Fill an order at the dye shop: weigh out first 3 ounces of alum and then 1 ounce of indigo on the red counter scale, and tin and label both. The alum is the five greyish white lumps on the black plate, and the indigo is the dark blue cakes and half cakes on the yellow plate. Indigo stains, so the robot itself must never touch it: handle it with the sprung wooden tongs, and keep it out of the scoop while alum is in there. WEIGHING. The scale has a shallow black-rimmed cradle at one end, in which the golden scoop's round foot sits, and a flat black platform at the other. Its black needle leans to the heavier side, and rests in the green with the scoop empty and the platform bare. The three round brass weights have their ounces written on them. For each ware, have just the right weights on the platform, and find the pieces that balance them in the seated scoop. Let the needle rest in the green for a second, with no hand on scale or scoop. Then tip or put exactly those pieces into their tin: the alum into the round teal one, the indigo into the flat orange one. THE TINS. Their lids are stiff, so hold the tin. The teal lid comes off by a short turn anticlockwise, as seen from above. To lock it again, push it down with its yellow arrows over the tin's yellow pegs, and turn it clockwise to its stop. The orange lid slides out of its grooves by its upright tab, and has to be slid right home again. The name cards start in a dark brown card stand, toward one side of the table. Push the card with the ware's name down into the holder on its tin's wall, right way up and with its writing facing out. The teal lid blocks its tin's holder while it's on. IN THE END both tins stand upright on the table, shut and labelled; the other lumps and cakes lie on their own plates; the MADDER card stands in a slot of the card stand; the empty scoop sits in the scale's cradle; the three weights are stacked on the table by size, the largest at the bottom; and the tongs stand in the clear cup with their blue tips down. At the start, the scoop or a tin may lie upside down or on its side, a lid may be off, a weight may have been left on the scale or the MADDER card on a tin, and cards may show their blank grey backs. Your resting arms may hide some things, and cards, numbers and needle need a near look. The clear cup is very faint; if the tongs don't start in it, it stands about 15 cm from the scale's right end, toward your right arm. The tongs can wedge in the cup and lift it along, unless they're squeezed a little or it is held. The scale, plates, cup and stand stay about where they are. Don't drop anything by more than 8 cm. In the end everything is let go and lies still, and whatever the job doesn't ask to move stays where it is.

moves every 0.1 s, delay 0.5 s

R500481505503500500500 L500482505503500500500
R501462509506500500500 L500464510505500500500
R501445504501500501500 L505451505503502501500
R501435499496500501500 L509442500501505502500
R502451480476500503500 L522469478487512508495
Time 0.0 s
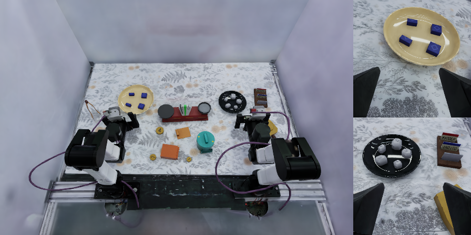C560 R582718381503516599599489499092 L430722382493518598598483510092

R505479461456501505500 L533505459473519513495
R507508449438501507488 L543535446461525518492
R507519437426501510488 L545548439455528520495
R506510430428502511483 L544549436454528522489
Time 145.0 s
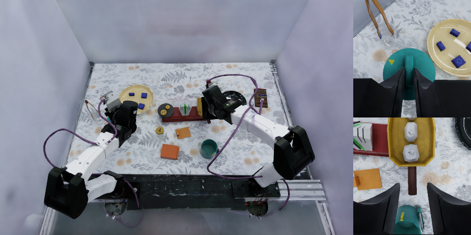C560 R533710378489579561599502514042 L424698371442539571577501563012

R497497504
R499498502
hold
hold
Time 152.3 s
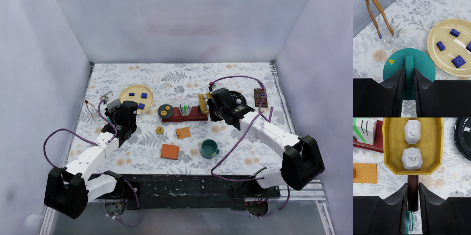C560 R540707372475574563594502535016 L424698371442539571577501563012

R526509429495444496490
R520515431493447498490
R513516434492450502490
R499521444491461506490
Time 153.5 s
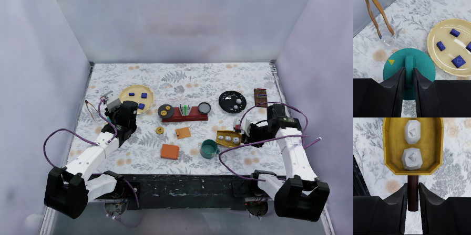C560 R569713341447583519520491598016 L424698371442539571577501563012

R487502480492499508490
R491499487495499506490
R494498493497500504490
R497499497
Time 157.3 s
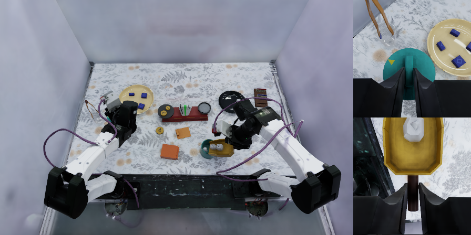C560 R558707333473596499514505599016 L424698371442539571577501563012

R500487511505502490490
R500487511505503489490
R502490509505503489490
R504493507504502489490
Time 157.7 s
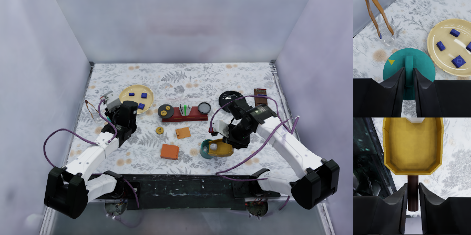C560 R557706333479598498514505599016 L424698371442539571577501563012

R506494506505502491490
R506495507505502492490
R506496507504502493490
R506496507504502494490
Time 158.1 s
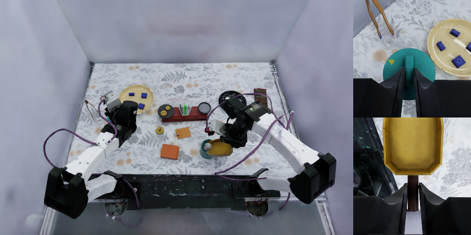C560 R556704334485599497514506599016 L424698371442539571577501563012

R506496507504501494490
R506496507505501494490
R506496507504501494490
R506497507504501495490
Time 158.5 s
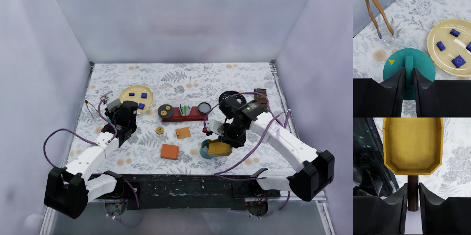C560 R555704334487599497515505599016 L424698371442539571577501563012

R506497507504501496490
R505498505503501497490
R504499503502500498490
R502499502
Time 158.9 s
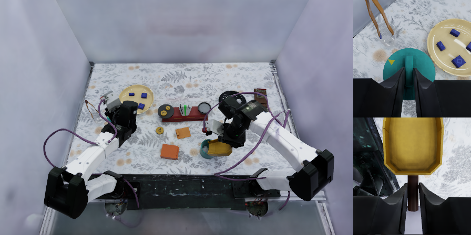C560 R555704334488599497515505599016 L424698371442539571577501563012

hold
R496500499
R497500499
R497500499
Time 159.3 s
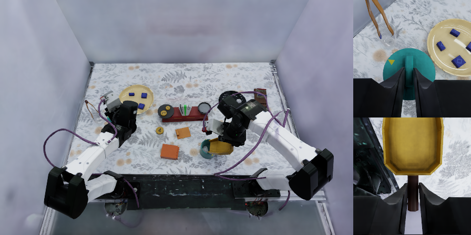C560 R557703335493600501516501599016 L424698371442539571577501563012

R497500499
R497500499
R497500499
R497500499
R498500499
R498500500
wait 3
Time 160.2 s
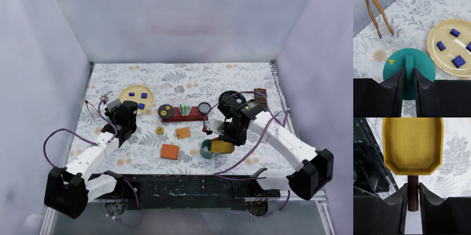C560 R557703335494600501516500599016 L424698371442539571577501563012

R498487504502500502490
R496475508504501503490
R488477522509513507490
R482487533511524510490
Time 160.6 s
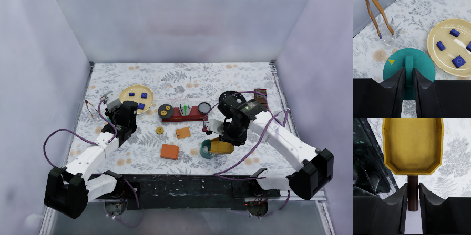C560 R557703335493600500516501599016 L424698371442539571577501563012

R480508539510536511490
R476518547511543513490
R471520553515546516490
R470521556517548516490
R470519559518549517490
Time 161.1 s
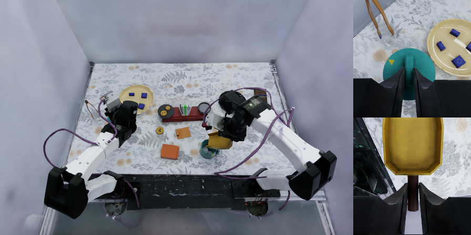C560 R554696339487599507521496598016 L424698371442539571577501563012

R469516563520551517490
R470515565521551518490
R470514565522551518490
R473515557521545517490
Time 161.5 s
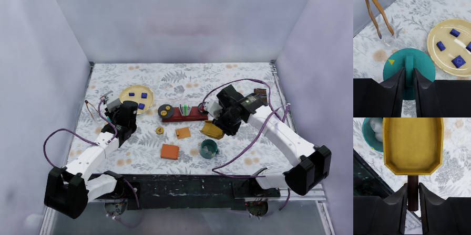C560 R546701350480596521555493583016 L424698371442539571577501563012

R478516551519540515490
R486515537516530511490
R493512528513521507490
R497507519510514504490
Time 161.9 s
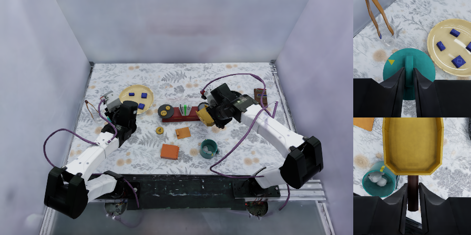C560 R538706365481589542586494551016 L424698371442539571577501563012

R499503514508509503490
R500501511507507501490
R501502509506506500490
R503502508506506500490
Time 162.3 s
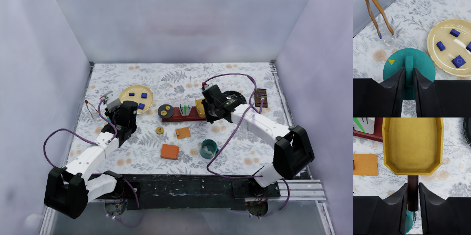C560 R532712375487582555597499525016 L424698371442539571577501563012

R502503507506505500490
R502502506505504500490
R501500505504503500490
R500497505503502500490
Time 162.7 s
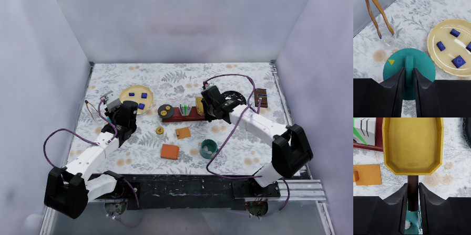C560 R531712377487581558598501521016 L424698371442539571577501563012

R500498503
hold
hold
hold
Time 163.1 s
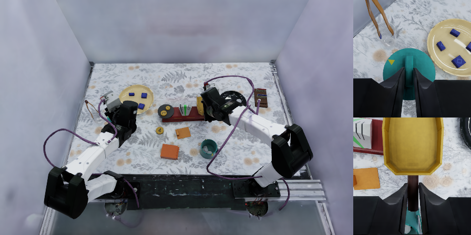C560 R532713378489579561599500517016 L424698371441539571577501563012

hold
hold
hold
hold
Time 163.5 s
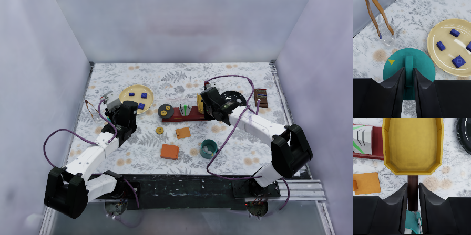C560 R532712379490577563599500516016 L424698371441539571577501563012

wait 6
R501506499498500500490
R502511500
R501515500
R501517501
R500513503
R498509505501500503490
R499507504
R500507503
R500506501
